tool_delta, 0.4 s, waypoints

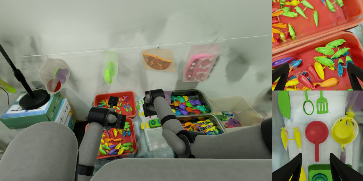R 82 691 478, -6 96 27, 98 1 18, 44. L -117 610 377, 8 88 47, 98 1 -18, 89. Base. Camera 739, 0 71 70, 100 1 0

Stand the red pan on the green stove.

R499500505500500500485 L500500500500500500500
